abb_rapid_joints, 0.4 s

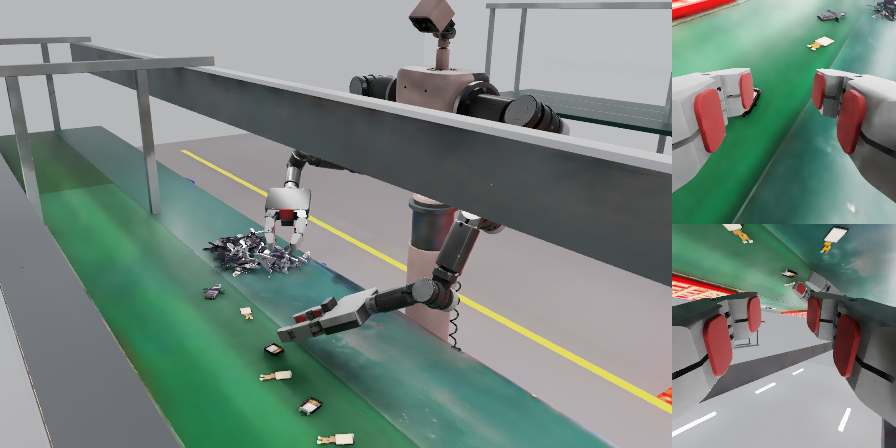R joints -89 101 -94 103 48 -67 -64, 503 -92 170, 48 80 -36, -86 52 1, 56. L joints -120 -82 161 -4 6 -53 -37, 600 180 48, 50 -73 -47, -83 -56 -2, 70. Torso joints 116. Base. Camera 1154 1467 855, -45 -83 -34, -88 47 0
T_ROB_R: MoveAbsJ [-89.2,100.9,-93.6,102.7,48.0,-66.9,-64.2], vmax, fine, tool0;
T_ROB_R: g_MoveTo 56.0;
T_ROB_L: MoveAbsJ [-120.1,-81.5,161.2,-3.8,5.5,-53.5,-37.3], vmax, fine, tool0;
T_ROB_L: g_MoveTo 69.7;
Set_torso [115.7];
Set_base [0.0,0.0,0.0];

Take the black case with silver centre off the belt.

T_ROB_R: g_MoveTo 55.4;
T_ROB_L: g_MoveTo 69.2;
Set_base [17.9,8.9,-0.2];
